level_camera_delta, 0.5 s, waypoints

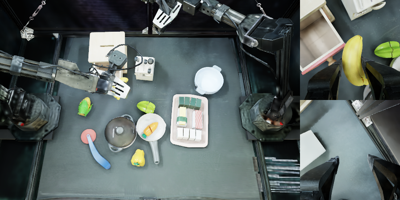R 58 757 658, -20 97 16, 58 -1 82, 48. L -116 764 389, 22 88 43, 88 2 -48, 30. Camera 900, 1 92 40, 100 -1 0

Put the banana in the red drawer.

R502500502500500500499 L506488500500501497490
